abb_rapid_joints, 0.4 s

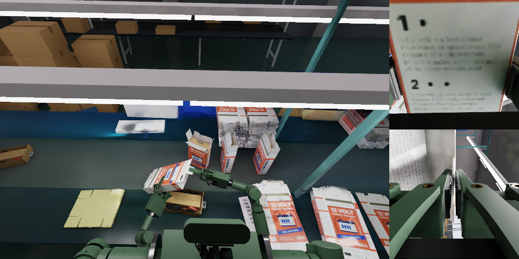R joints 116 -115 75 92 55 -62 38, 456 68 394, 30 95 5, 1 -6 100, 4. L joints -47 -111 119 -129 -18 11 -79, 474 222 231, 96 -28 -5, 22 63 74, 68. Camera -75 57 1292, 69 0 -72, 1 -100 1
T_ROB_R: MoveAbsJ [115.6,-115.1,75.4,92.3,55.5,-62.1,38.3], vmax, fine, tool0;
T_ROB_R: g_MoveTo 4.1;
T_ROB_L: MoveAbsJ [-47.1,-111.2,119.2,-128.9,-18.3,11.3,-79.3], vmax, fine, tool0;
T_ROB_L: g_MoveTo 67.7;

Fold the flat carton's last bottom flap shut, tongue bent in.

T_ROB_R: MoveAbsJ [117.0,-116.3,74.7,91.4,54.0,-61.4,39.7], vmax, fine, tool0;
T_ROB_R: g_MoveTo 5.3;
T_ROB_L: g_MoveTo 56.8;
